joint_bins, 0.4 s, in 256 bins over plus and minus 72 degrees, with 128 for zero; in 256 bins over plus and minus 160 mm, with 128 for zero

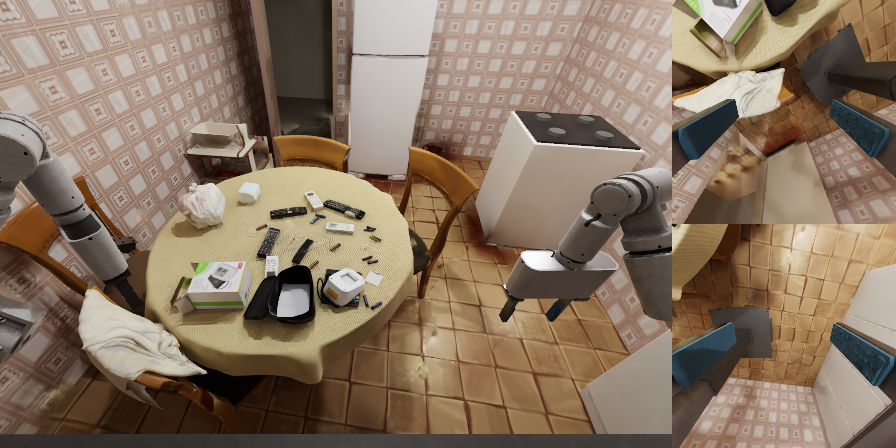R joints -50 57 78 -100 45 132 21, 403 -425 299, -2 -1 -100, 0 -100 1, 94. L joints -141 -66 124 -107 -64 132 -16, 405 423 397, -7 -2 -100, -65 -76 6, 94. Torso joints 425. Base. Camera 56 -1 879, 75 0 -66, 0 -100 0

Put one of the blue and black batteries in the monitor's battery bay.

128 128 128 128 128 128 128 255 128 128 128 128 128 128 128 255 128 142 120 130
